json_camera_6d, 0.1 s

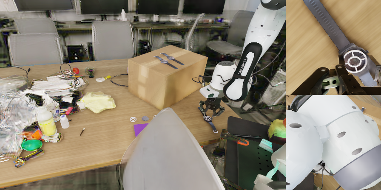R 383 130 1047, -3 83 55, 90 27 -36, 36. Camera 700, 3 -83 -55
{"arm": {"position": [0.383, 0.130, 1.047], "rotation": [0.443, -0.487, 0.753, 0.896, 0.266, -0.355], "gripper": 0.036}}

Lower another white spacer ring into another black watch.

{"arm": {"position": [0.384, 0.130, 1.047], "rotation": [0.444, -0.487, 0.752, 0.896, 0.266, -0.356], "gripper": 0.049}}
